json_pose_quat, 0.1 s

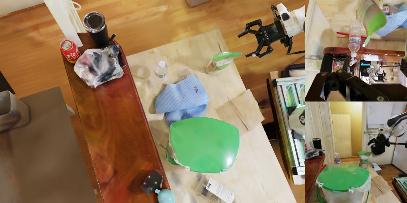R 383 -289 268, 81 14 -56, -22 97 -7, 84. Camera 800 178 1283, -3 -25 -97, -100 8 1
{"arm": {"position": [0.383, -0.289, 0.268], "rotation": [0.467, -0.115, 0.877, 0.020], "gripper": 0.084}}

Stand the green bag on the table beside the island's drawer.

{"arm": {"position": [0.385, -0.297, 0.278], "rotation": [0.471, -0.104, 0.876, 0.022]}}
